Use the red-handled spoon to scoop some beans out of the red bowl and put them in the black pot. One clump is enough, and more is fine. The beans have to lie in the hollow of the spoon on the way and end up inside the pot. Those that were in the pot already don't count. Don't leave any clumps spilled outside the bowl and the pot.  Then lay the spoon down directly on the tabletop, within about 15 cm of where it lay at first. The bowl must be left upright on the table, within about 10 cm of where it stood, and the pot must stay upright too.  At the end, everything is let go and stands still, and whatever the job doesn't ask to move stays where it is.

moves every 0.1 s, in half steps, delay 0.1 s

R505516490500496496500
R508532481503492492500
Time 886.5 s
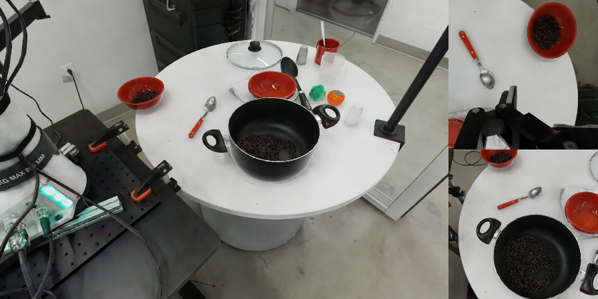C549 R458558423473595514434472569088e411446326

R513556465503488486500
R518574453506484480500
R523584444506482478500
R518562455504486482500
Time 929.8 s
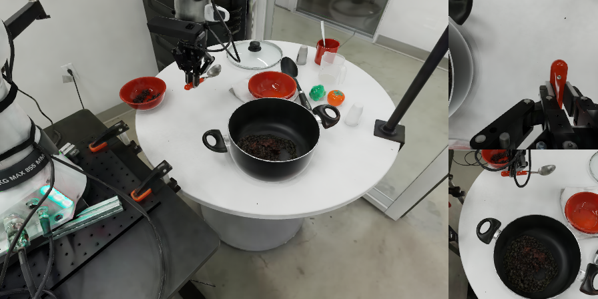C549 R473608407491598483412500548016e423458362

R501556538517492490490
R507568533515490491490
R513578533515490491490
R517590538517488490490
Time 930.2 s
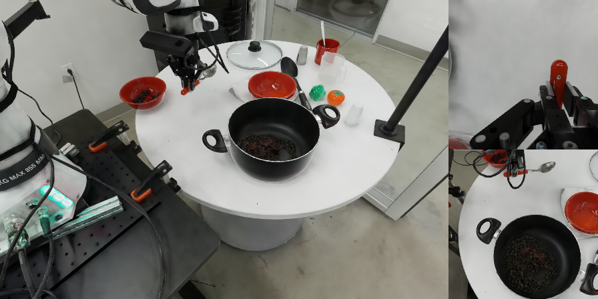C549 R470617413496600494412500548016e423462366

R518574528511488493490
R518580526509488495490
R520576526509490495490
R521576532509490495490
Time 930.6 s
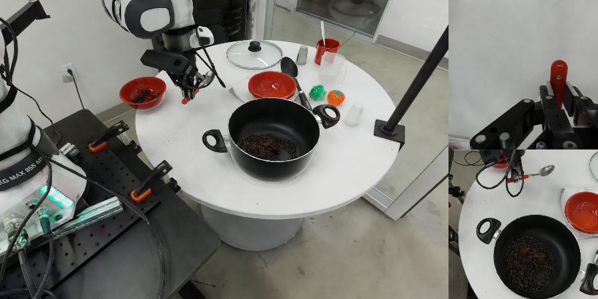C549 R468627414500600499411500546016e427467372

R521572532508490497490
R521566532506490499490
R524558528504492498490
R524550526504492500490
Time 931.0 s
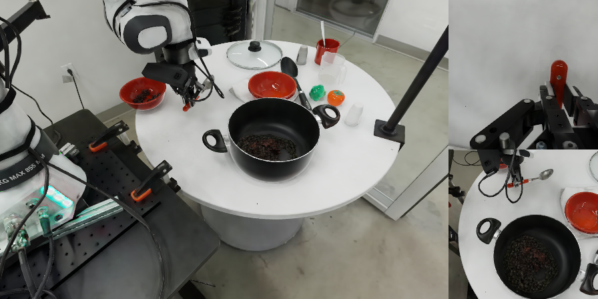C549 R468634416502600502411501546016e431472376

R522544524502492500490
R522542522502492500490
R522540522502492500490
R520540522502490500490
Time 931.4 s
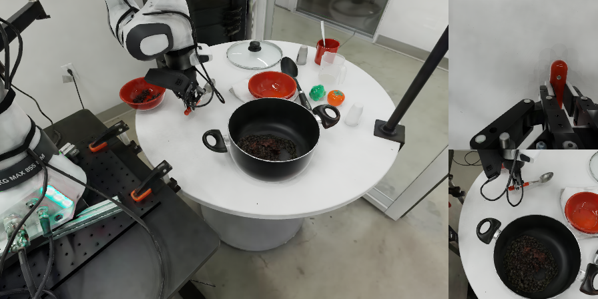C549 R468638416502600502411501546016e433475378

R520538520502490500490
R520532520502492500490
R520528520502492500490
R520522520502492502490
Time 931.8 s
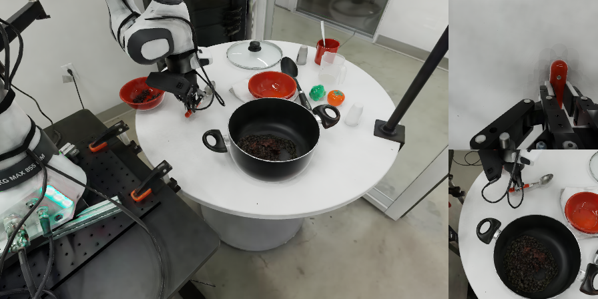C549 R468640416502600502411501546016e434477379

R518520520502492502490
R518518520502492502490
R518518518502492502490
R515518515502492502490
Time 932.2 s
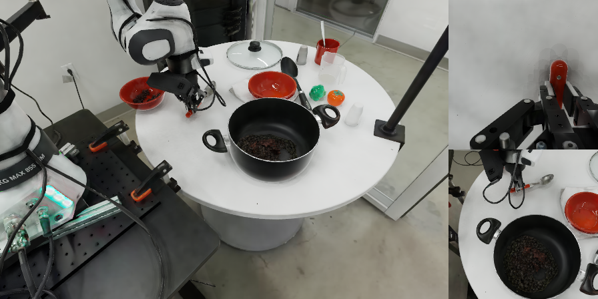C549 R470641417502600503411501545016e435479380

R511514511
R503510506
R500504502
R496498500
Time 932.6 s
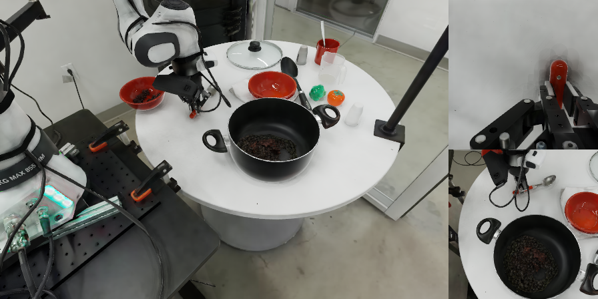C549 R472644419502600503410500543016e437481380

R494496499
R494494497
R496494498
R496494498
R496494498
R496494498
R496494498
R496494498
R498494498
